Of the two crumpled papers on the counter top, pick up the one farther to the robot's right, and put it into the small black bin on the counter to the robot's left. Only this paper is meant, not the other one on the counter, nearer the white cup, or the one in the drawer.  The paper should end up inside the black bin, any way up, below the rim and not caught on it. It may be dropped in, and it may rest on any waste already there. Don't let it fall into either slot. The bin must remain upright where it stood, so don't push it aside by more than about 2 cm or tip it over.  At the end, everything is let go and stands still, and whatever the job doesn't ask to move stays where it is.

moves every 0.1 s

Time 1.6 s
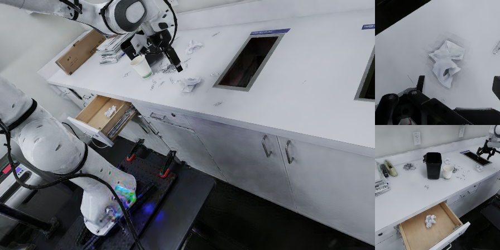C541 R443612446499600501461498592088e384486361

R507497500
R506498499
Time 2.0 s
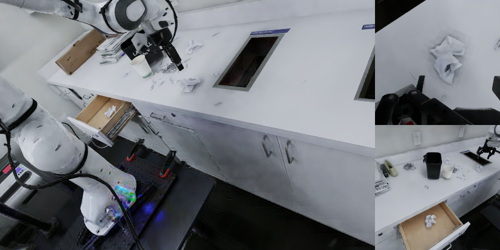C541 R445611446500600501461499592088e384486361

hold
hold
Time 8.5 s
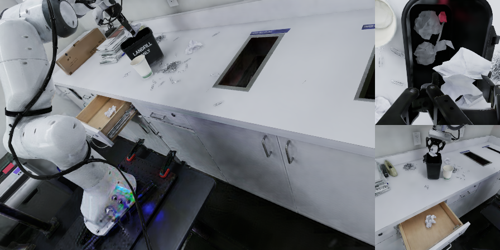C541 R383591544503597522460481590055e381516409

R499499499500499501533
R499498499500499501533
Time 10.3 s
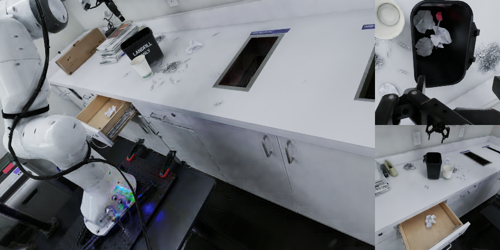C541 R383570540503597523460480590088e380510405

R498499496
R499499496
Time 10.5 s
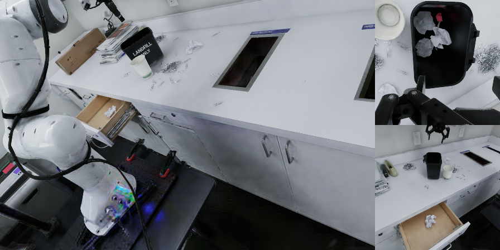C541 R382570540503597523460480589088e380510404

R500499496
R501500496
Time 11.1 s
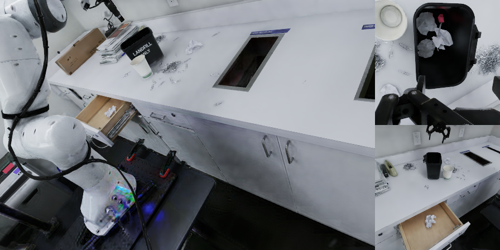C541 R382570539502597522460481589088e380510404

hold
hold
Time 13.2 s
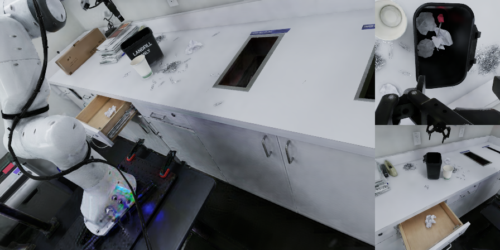C541 R382570539502597523460480589088e380509403

done
